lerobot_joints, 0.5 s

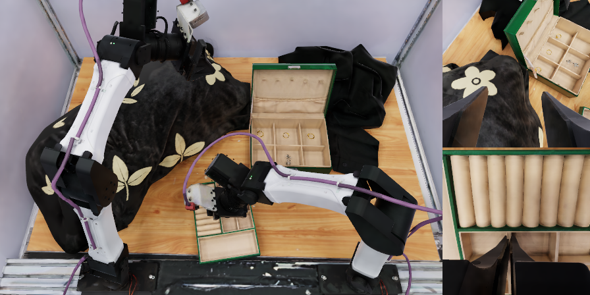R joints 61 99 64 -31 -16 -35, 153 29 50, -6 47 -88, 99 15 1, 3. L joints -16 108 120 -45 43 24, 444 73 330, 40 -81 -42, -89 -45 1, 61. Camera -147 11 952, 49 3 -87, 1 -100 -3
{"right_j1.pos": 60.7, "right_j2.pos": 99.4, "right_j3.pos": 64.1, "right_j4.pos": -31.2, "right_j5.pos": -16.3, "right_j6.pos": -34.7, "right_grip.pos": 4, "left_j1.pos": -16.0, "left_j2.pos": 107.9, "left_j3.pos": 119.6, "left_j4.pos": -45.3, "left_j5.pos": 42.7, "left_j6.pos": 24.0, "left_grip.pos": 70}

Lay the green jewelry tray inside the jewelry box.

{"right_j1.pos": 56.0, "right_j2.pos": 92.4, "right_j3.pos": 72.5, "right_j4.pos": -45.1, "right_j5.pos": -13.4, "right_j6.pos": -26.5, "right_grip.pos": 0, "left_j1.pos": -16.0, "left_j2.pos": 107.9, "left_j3.pos": 119.6, "left_j4.pos": -45.3, "left_j5.pos": 42.7, "left_j6.pos": 24.0, "left_grip.pos": 70}
